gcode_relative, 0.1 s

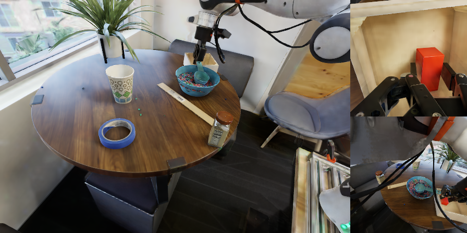R 701 -216 30, -4 26 -96, -56 80 24, 40. Camera 414 514 400, 33 -67 -67, -85 -52 10

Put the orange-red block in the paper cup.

G91 G1 X-0.4 Y0.2 Z0.2 A0.0 B0.1 C-0.1 S36.4
